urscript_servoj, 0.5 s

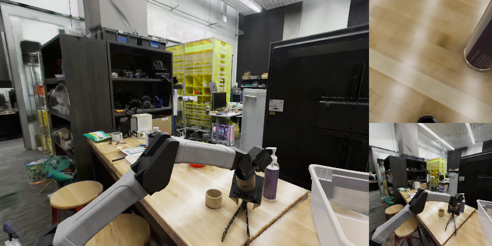R joints -34 148 132 -40 -25 -31, 524 -291 16, 66 7 -75, 9 -100 -1, 53. Camera -112 -424 446, 83 52 -20, 53 -85 0
servoj([-0.5933, 2.5749, 2.3003, -0.6987, -0.4414, -0.5435])
rq_move(71)

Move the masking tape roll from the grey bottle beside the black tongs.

servoj([-0.5940, 2.5614, 2.2783, -0.6865, -0.4437, -0.5428])
rq_move(103)
